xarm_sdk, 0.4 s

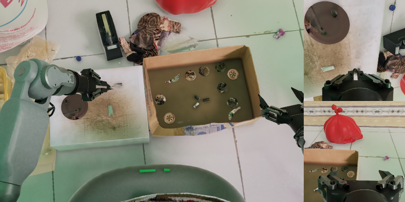R 419 -329 225, 78 22 -59, 24 -97 -4, 97. L 447 154 145, 19 -48 -86, 98 6 18, 8. Camera 114 15 1253, 26 1 -97, 2 -100 0
right.set_servo_cartesian([419.0, -328.9, 225.4, -176.5, -53.7, 11.4])
right.set_gripper_position(850)
left.set_servo_cartesian([446.7, 153.9, 145.0, 168.0, 28.9, 87.8])
left.set_gripper_position(68)

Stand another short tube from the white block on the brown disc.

left.set_servo_cartesian([445.2, 172.4, 159.5, 157.6, 14.9, 78.5])
left.set_gripper_position(0)
